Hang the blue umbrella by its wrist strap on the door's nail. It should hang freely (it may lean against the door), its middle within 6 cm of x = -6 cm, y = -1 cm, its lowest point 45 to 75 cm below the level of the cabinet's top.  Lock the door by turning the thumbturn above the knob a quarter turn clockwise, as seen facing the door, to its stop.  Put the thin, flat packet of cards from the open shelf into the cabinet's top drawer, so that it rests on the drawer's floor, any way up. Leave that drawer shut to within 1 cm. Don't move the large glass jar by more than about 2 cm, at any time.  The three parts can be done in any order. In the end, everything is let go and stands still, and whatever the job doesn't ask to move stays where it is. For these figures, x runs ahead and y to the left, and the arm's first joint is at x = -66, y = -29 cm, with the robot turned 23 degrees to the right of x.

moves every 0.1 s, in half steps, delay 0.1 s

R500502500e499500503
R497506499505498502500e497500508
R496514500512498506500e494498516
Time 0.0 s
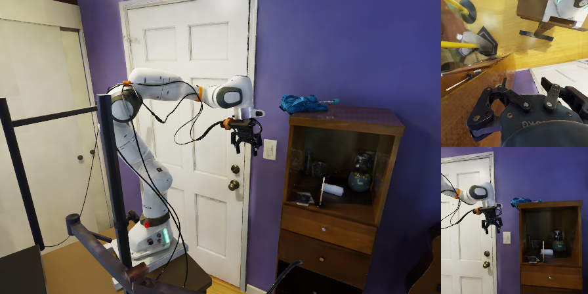C518 R530598509509599494423511563087e411530473

R494522501520496508500e492496526
R496530500527492509500e491496536
R501534497535492508500e490494545
R509536496542492504500e494494552
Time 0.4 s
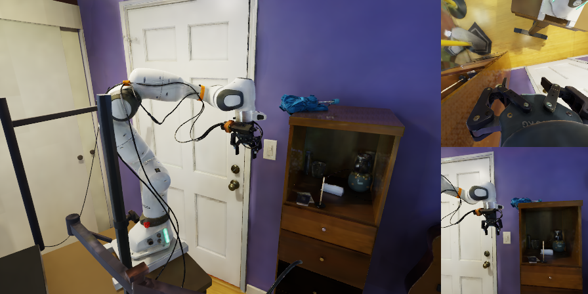C518 R529601509504600504422501562087e410530475

R520534490546494498500e497494557
R530532483549496492500e502494559
R541528474550500485500e507494561
R552524461549506477500e513494560
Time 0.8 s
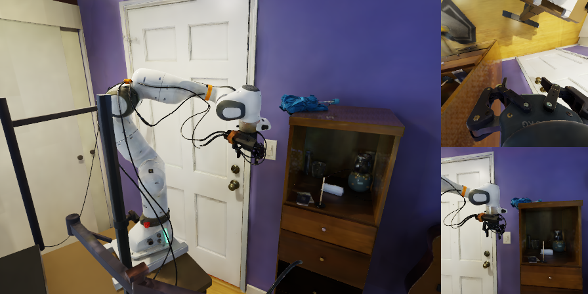C518 R532606507503595532421483559087e410529484

R561520446547510468500e519494558
R568516429543516461500e523496553
R569514413537520458500e528496549
R568512396531526454500e532498542
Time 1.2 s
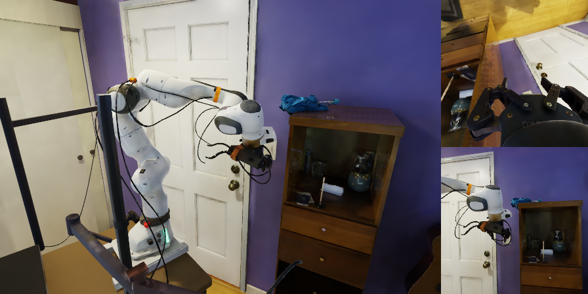C518 R541608497521582553423481560087e414528491

R562510384524528453500e532498538
R554508376515530453500e531498532
R543508377510532455500e528500526
R533508384503530461500e526500521
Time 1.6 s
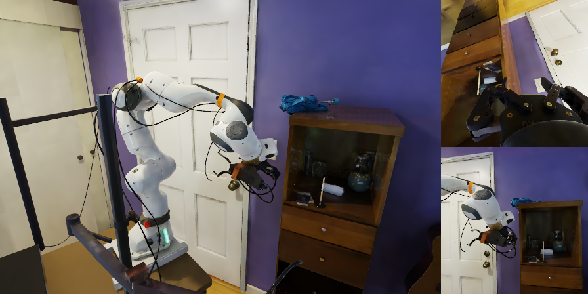C518 R549608481544569558429488569087e418527495

R522508398500528469500e521500516
R515506420497522475500e515500513
R510504446496516482500e510500511
R507502472497508488500e504500509
